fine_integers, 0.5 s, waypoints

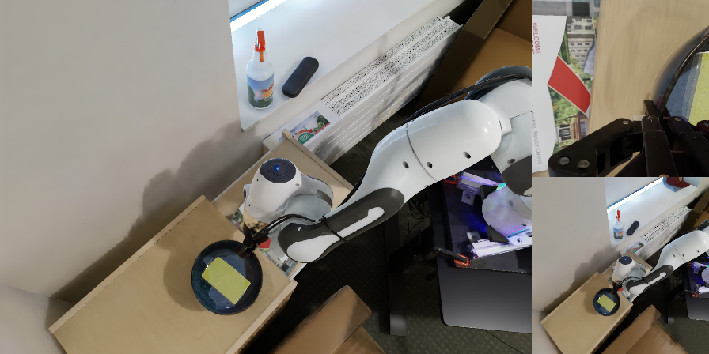R 724 180 86, 18 27 -95, 51 80 32, 7. Camera 666 414 1050, 3 -43 -90, -100 -9 1
72406,17972,8637,8440,28887,4705,701

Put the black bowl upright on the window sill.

71683,17680,10181,8443,28949,4516,0
